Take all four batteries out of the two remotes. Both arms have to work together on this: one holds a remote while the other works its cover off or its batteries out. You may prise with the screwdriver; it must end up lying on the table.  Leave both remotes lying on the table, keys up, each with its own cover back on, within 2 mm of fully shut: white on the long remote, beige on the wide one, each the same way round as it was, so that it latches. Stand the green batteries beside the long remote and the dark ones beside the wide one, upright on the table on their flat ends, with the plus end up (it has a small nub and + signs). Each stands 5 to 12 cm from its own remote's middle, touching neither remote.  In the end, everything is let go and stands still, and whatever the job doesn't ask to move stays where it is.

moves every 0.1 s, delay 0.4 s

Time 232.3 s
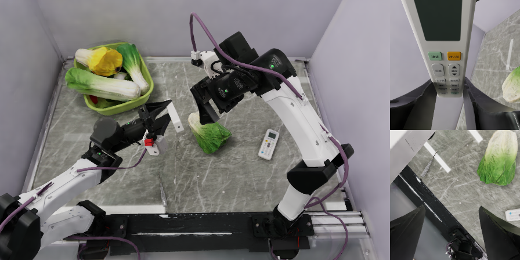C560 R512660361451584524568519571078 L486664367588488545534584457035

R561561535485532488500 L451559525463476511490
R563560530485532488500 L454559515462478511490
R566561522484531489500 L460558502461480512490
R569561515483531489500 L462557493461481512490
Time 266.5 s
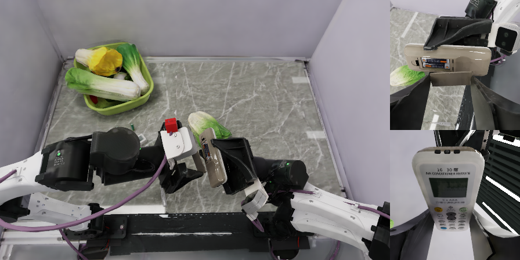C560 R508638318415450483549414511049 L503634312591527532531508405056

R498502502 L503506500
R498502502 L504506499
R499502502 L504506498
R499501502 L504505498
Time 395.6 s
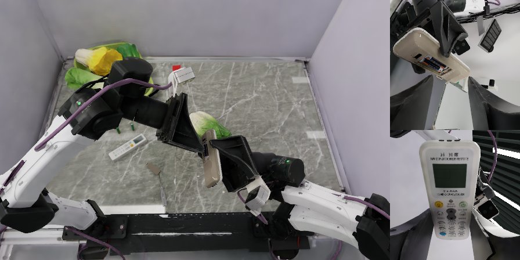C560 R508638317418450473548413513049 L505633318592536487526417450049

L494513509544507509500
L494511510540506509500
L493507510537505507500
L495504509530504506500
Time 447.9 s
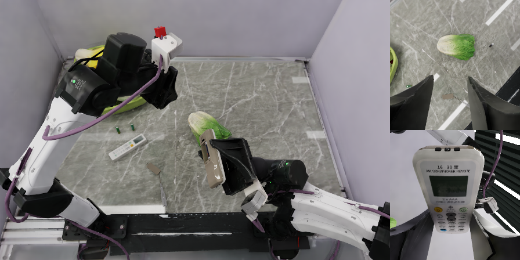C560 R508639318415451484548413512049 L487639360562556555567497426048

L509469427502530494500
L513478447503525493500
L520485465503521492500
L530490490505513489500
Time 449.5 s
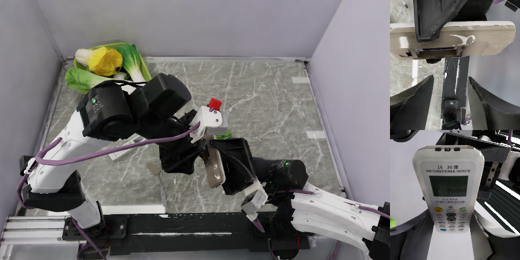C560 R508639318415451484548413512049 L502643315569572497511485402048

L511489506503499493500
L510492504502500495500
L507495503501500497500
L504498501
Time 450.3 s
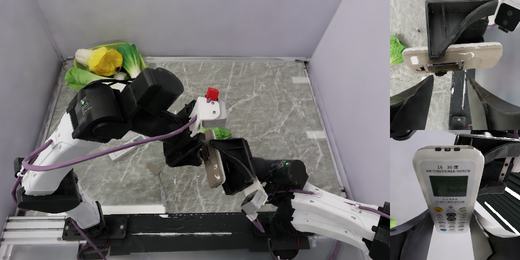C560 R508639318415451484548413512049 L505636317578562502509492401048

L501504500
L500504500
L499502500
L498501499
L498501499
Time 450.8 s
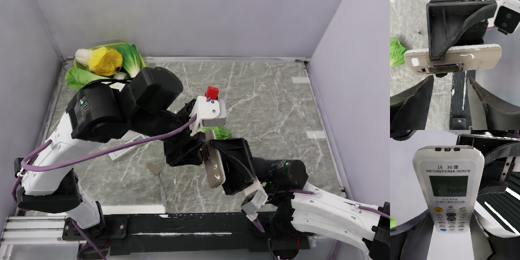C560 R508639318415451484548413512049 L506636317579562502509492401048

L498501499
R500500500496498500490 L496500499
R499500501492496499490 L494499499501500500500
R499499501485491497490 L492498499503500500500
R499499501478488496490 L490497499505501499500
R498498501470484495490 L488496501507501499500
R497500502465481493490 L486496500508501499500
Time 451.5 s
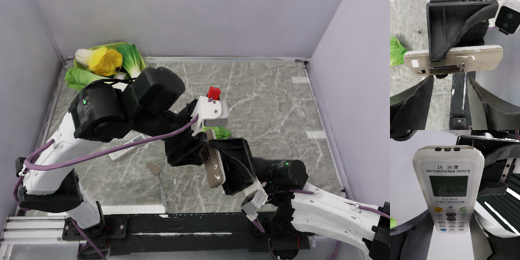C560 R508639318415451484548413513049 L506636317578562502509492401048

R496501503461479492490 L487495500509501498500
R497502504459478491490 L488497501509501498500
R496503502458477490490 L491497502510501498500
R495505501457476490490 L493496503510501497500
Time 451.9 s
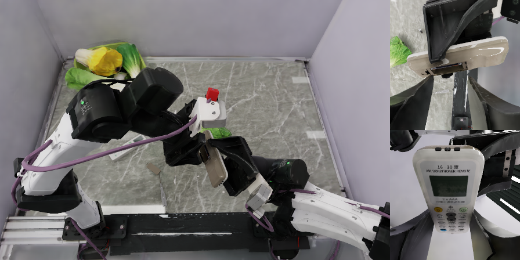C560 R507638317415450483543416533049 L505636318578562503508495401048

R495505501457476490490 L495495503511501496500
R494506501457476490490 L495495504511501496500
R495505502457476491490 L496494504511501496500
R496503500457476492490 L497493505511501495500
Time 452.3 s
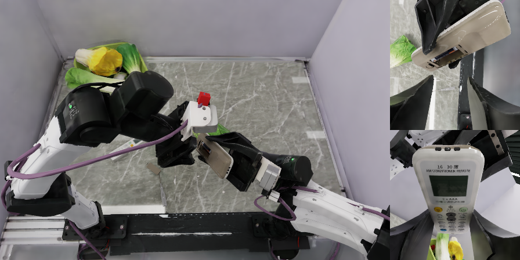C560 R507636318416448485530432567049 L501636317578562507507501400048

R498500499458476493490 L497494505511501496500
R499498498458476494490 L497496505511501496500
R500497498459476494490 L498495504511501496500
R501495497459476495490 L498495504511501495500
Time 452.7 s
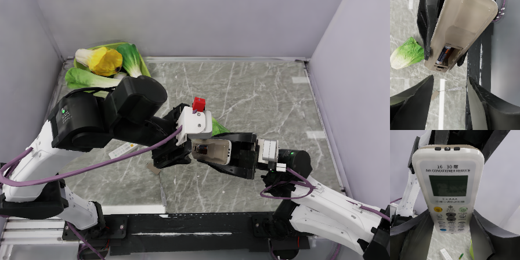C560 R505637320414450488509462592049 L500635318579560510506509401048

R501495497460477495490 L498494504511501495500
R501496497460477496490 L499495505511501495500
R501495497460477496490 L499495505511501495500
R501495499460477496490 L500495505511501496500
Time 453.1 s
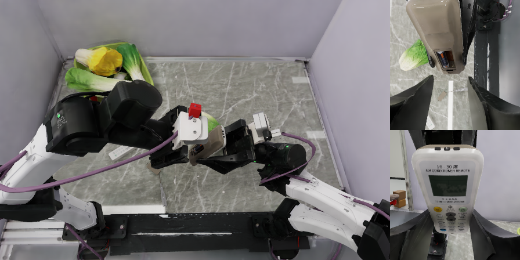C560 R503639322413452490488501599049 L499635318580559514504517402048

R502494499460477496490 L501496506511501496500
R502493499460478497490 L502496506511501495500
R503493498463479497490 L502497506510501496500
R503493499467481498490 L502496505509500496500
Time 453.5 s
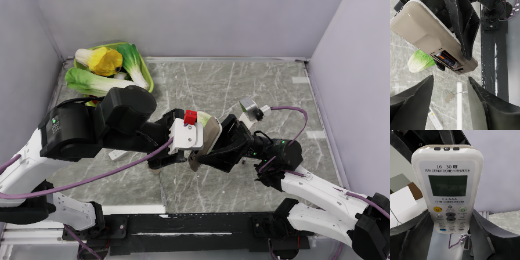C560 R502639322413452491470539587049 L498636319581556517503525403048

R503493500473485499490 L503494504508500495500
R503493500478488499490 L503497504507500496500
R503493500484491500490 L503498504506500496500
R503494500488494501490 L504497504505500496500
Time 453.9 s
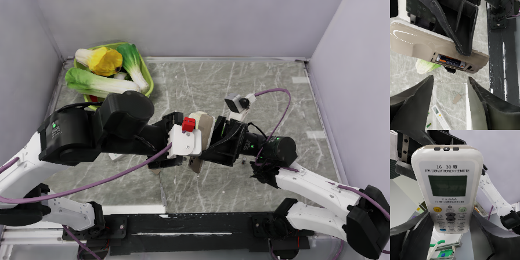C560 R501640322412453492458569559049 L498636320582554520501533406048

R503495501493497501490 L503497503503500496500
R503496502496499501490 L502496502503499497500
R503496503 L501496501502499497500
R502496503 L500496501502499497500
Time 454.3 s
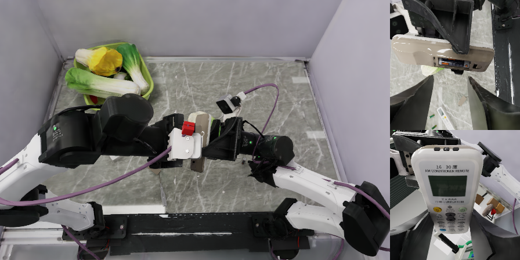C560 R501639321412453491454581536049 L498636321583552522501538407048

R502496503 L500496501502499497500
R502497502 L500497501
R501497502 L500498500
R501497501
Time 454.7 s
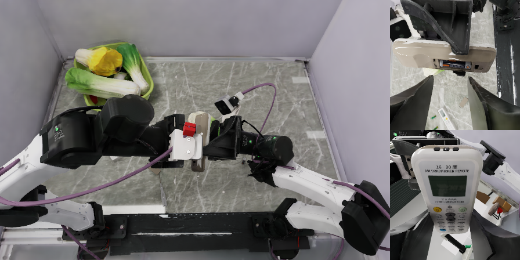C560 R501639321412453491453582532049 L499636321583551522501539408048

R501498502
R501498502
R501499502
hold
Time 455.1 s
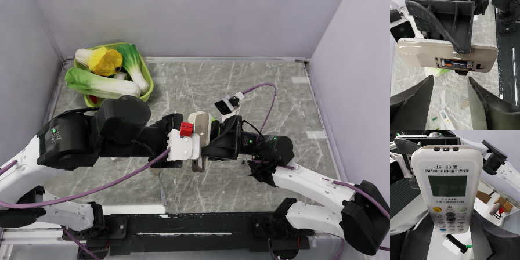C560 R501639321412453491453582532049 L499635321584548524503540408048

hold
hold
hold
L503501500
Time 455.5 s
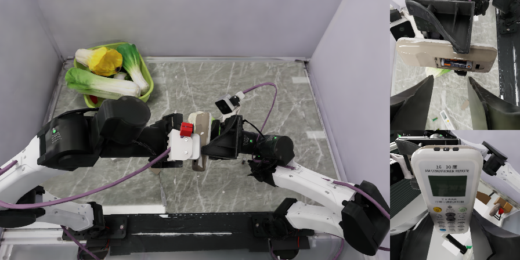C560 R501638322412453491452582532049 L499635321584548524503540409048

L505500500
L508500500
L510500501
L510500502
L508498502
L507496502
L506496502
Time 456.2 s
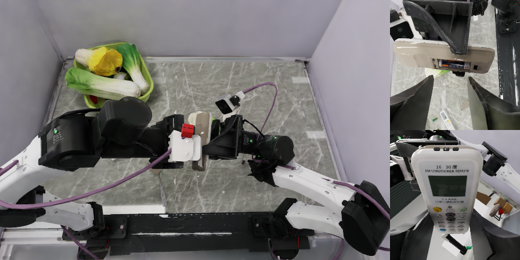C560 R501638322412452492452582532049 L500636321584549523502540409048

L506496501
L505497501
L505498501
L504498502
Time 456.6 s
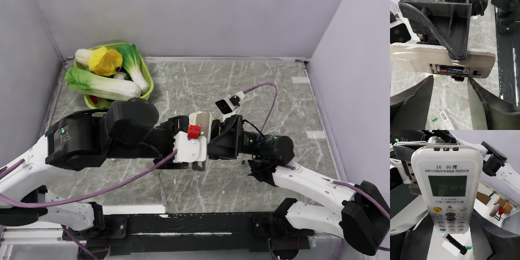C560 R501638322412452492452582532049 L501637321584549523502540409048

L504498502
L503498501
L502498501
L501498501
L501498501
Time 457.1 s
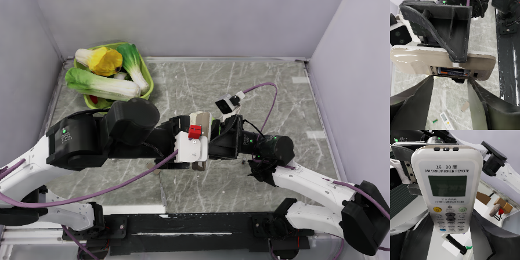C560 R501638322412452492452582532049 L502636321584549524502541409048

hold
hold
hold
hold
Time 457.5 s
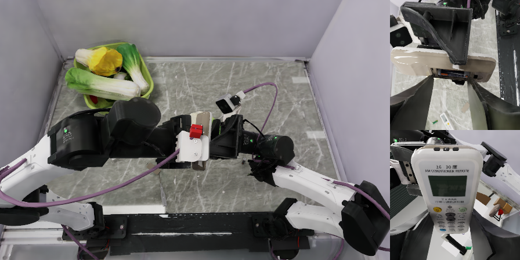C560 R501638322413452492452582533049 L503636321584549524502541409048

L501500499
L502500499
L503501499
L505502500
L506503500
L508504500
L509505498
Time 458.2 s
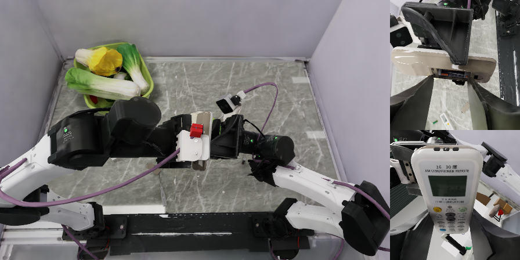C560 R502638322413452492452581533049 L503636321584548524502540409048

L511506497
L513507496
L514509495
L514509496
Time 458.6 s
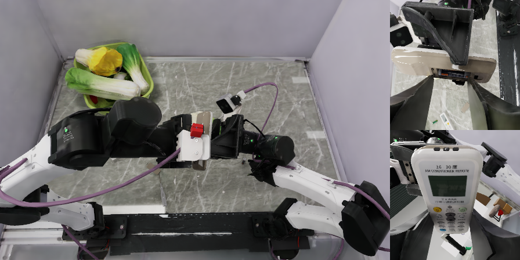C560 R502638322413452492452581533049 L503636321584549525503541409048

L514509496
L514509497498502500500
L514509496498503500500
L514509496498503500500
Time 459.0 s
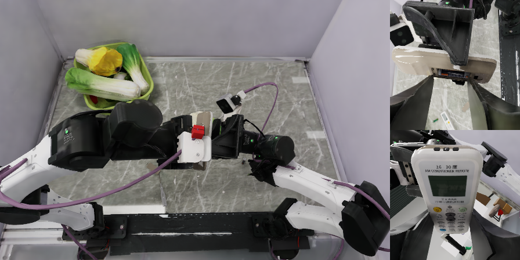C560 R502638322413452492452581533049 L503636321583548526504542409048

L514509496498503500500
L513508496498503500500
L513508496498503500500
L513507496498503499500
L512507496498503499500
L512507496498503499500
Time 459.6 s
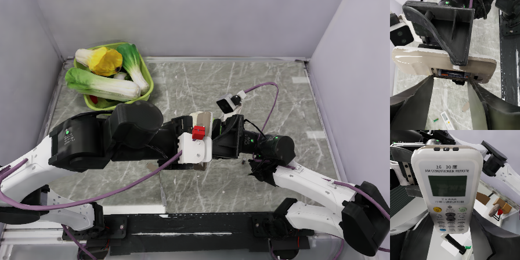C560 R502638322413452492452581533049 L503636321583548527505542409048

L513508496498503500500
L513508496498503500500
L513508496498503500500
L512507496498503500500
L512507496498503500500
L512507496498503500500
L512506496498503499500
L512506496498503499500
L512506496498504500495
L513508495497504500495
L513508495496506501500
L512506495496506501500
L512506494495507501500
L512506492495509501500
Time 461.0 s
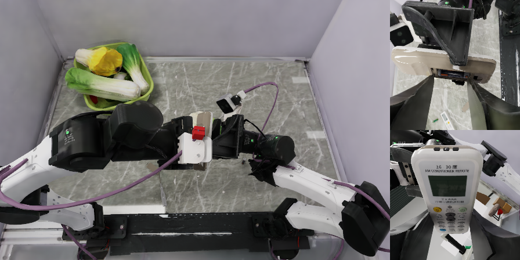C560 R502638322412452492453582533049 L503636321583548526504542409045

R498500501 L512506492495510502500
R498500501 L512506491495510502500
R498500501 L511506492496509502500
R498500502 L511506492497509501500
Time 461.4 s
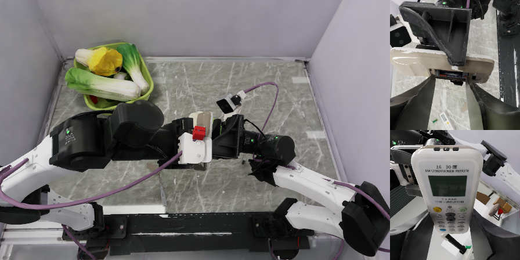C560 R502638322412452491453582533049 L503636320584549525503541409043

R498500502 L511506492497508501500
R498500502 L511505492497507501500
R498500502 L510505493497507501500
R498500503 L510505493498507500500
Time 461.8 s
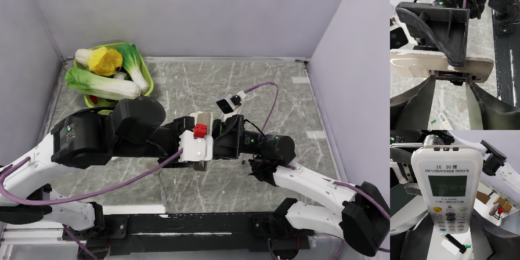C560 R502638322412453491453582533049 L504636320583551521500538408043

R498500503 L510505494498507500500
R498500503 L510505493498507500500
R498500503 L511506493498507500500
R498500503 L511506493498506500500
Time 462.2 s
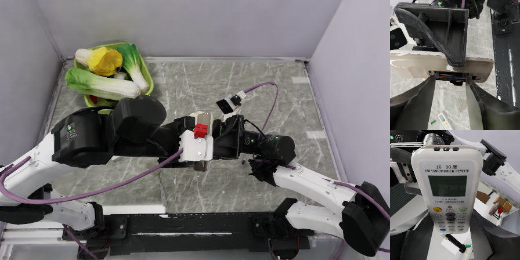C560 R502638321412453491453582533049 L504637320583551520499538408043

R498500503 L511506493498506500500
R498500503 L511507494498506501500
R498500503 L511507495498506501500
R498500503 L511507495497507501500
R498500503 L511506494497507501500
R498500503 L512507493496509501500
R498499503 L513507492496509501500
R498499503 L513507492496509501500
R498499503 L512507492497508501500
R498499503 L512507493498507501500
R498499504 L512506493498507501500
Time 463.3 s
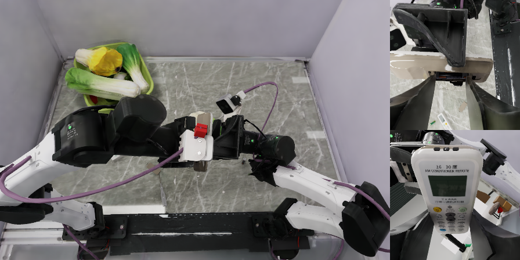C560 R502638321412453490453582533049 L504637320584552519498537407043

R498499504 L512506494498507501500
R498499503 L512506494498507501500
R498499503 L512507494498507501500
R498499504 L512506494498507501500
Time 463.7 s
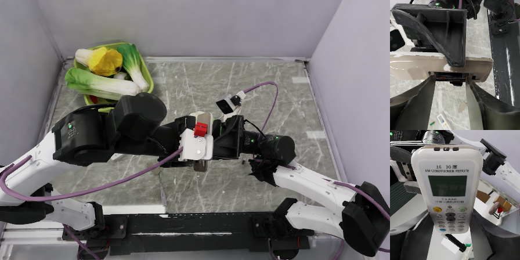C560 R502638321412453490453582533049 L504637320584552518497536407043

R498499504 L512506494498507501500
R498499504 L511506494498507501500
R498499504 L512507494498507500500
R498499504 L511506494498506500500
R498499504 L512507494498507500500
R498499504 L512507493498506500493
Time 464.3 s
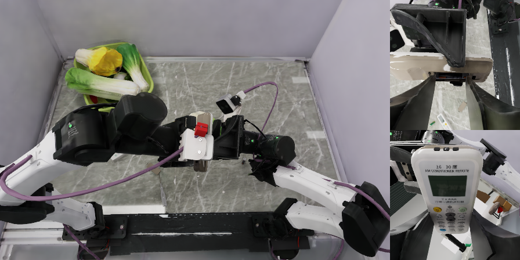C560 R502638321412453490453582533049 L504637320583552517496536407043

R498499504 L511507493498506500493
R498499504 L512507493498506500494
R498499504 L512508494498505500500
R498499504 L512509494498505500500
R498499504 L512508493499505500500
R498499504 L513510493498505501500
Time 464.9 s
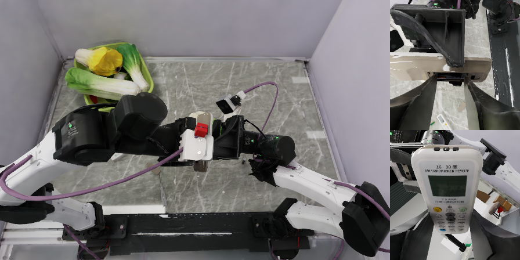C560 R502639321412453490453582533049 L504637320583552517496536407039

R498499504498502501490 L514511494498505501500
R498499504 L514510494498504501500
R498499504498502501490 L513509494498505501500
R498499504498502501490 L513510494498505501500
R498499504498502501490 L512509493498505501500
R498499504498502501490 L512508493499505500500
R498499504498502501490 L512509493498505501500
R498499504498502501490 L512509493498505501500
R498499504498502501490 L513510494498505501500
R498499504498502501490 L513509494498505501500
R498499504498502501490 L512509493498505500500
R498499504498502501490 L513509493498505501500
R498499504498502501490 L512508493498505500500
R498499504498502501490 L513510494498505501500
R498499504498502501490 L512509493498505501500
R498499504498502501490 L513509494498505501500
R498499504498502501490 L512509493499503500500
R498499504498502501490 L510508493500501499500
R498499504498502501490 L509508493501500498500
R498498505498502501490 L510509494502499499500
R498498505497503502490 L509508495502498499500
R498498506497503502490 L508507495502498499500
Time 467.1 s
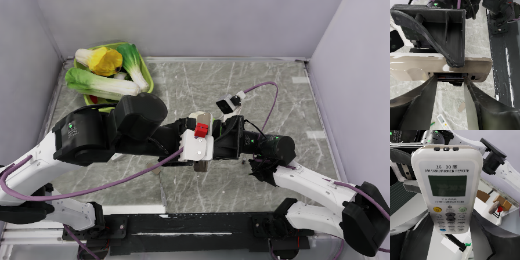C560 R502639321412453490453582533049 L504637319584552517496536407038

R498497506497503502490 L508507496502496498500
R498497506497503502490 L507507496502495497500
R498497506497503502490 L507507496502494497500
R498498506497503502490 L507507496502494497500
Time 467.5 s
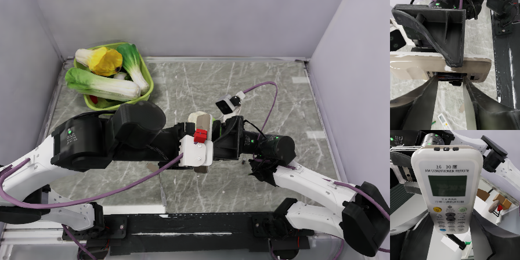C560 R502639321412454489453582533049 L504637319584550522500540408035

R498498506497503502490 L506507496501494497500
R498498505497502502490 L506507496501494497500
R498499505498502501490 L506507496501494497500
R499500504 L507508495501495498500
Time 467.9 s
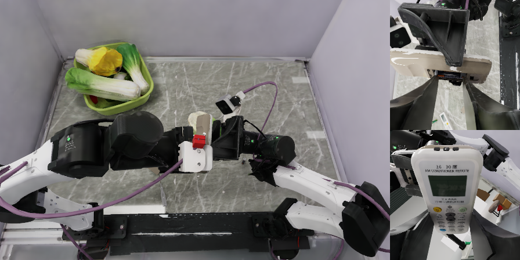C560 R502639321412454489453582533049 L503637318584546529507544411035

L508509494500497498500
L509509493
L509510493497502500500
L510510492497503501500
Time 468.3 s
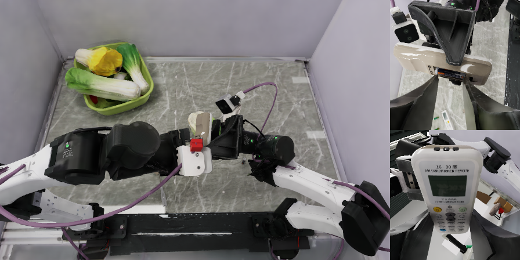C560 R502638322412453491452582532049 L502636319582542539516548414035

R500501498 L510511491497504501500
R500501497 L509510491497504501500
R500501497 L509510491497504501500
R500501497 L509510492497504501500
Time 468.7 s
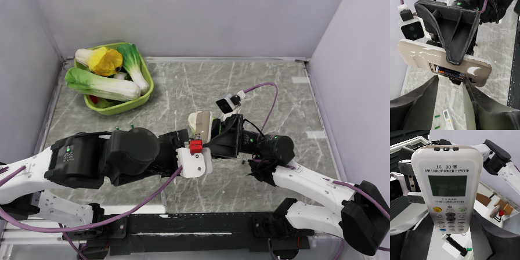C560 R501638323413452493452582532049 L502635319581539543521550416035

R500501497 L508509492497504501500
R500501497 L508509491497504501500
R500501497 L508509492497504501500
R500501497 L508508492497504501500
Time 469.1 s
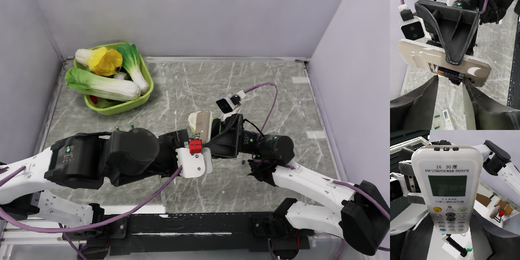C560 R501638323413452493452582532049 L502635319581539544522550416035

R500501497 L508508491497504501500
R500501498 L508508491497504501500
R500501498 L507508491497504501500
R500501498 L507507492497504500500
R500501498 L506507492497504500500
L506506492497504500500
L506506493497504501500
L506506493498504501500
L506506493498504501500
L506506493498504501500
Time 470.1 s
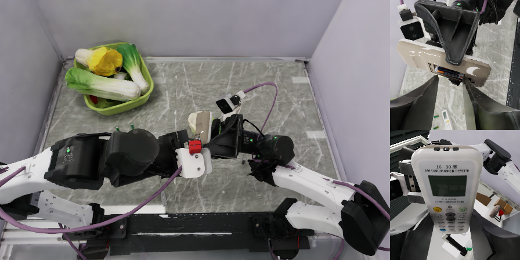C560 R501638322413452493452582532049 L502636319581538544522549416035

L506506493498504501500
L506506493498504501500
L506506493498504501500
L506506493498504501500
L507506495498504501509
L508507497498504501509
L508506499498504501507
L509506500498505501500
R500499502 L509507499496507502500
R500499502 L510507498494509503500
R500499502 L510507498494510503500
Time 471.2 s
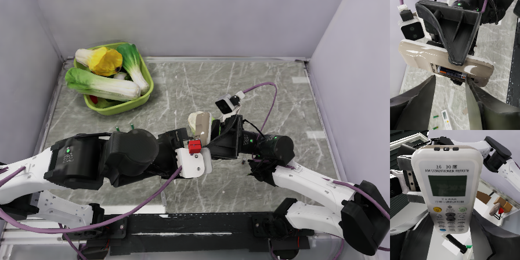C560 R501639322412453491453582532049 L502636319581538544522549416043

L510507497493510504500
L510507497493510505500
L511507497493511505500
L510507497493511505500
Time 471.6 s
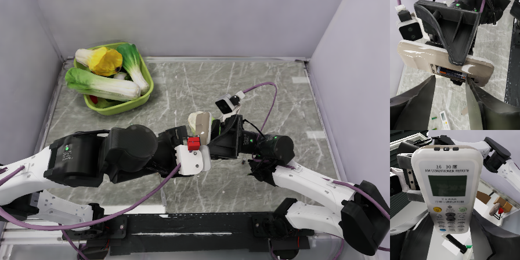C560 R501639322412453491453582532049 L502636320583539540520546414043

L510507497493511505500
L510507497494511505500
L510507497494512505500
L510507497494512504500
